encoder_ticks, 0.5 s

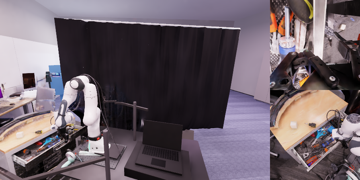R joints 17 -1 -6 -166 1 163 -75, 323 66 -78, -5 0 -100, -100 8 5, 54. Camera -738 932 755, 31 -92 -24, -95 -32 0
2247,2042,1982,157,2061,3908,1194,54

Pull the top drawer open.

2257,2015,1990,134,2085,3886,1196,54
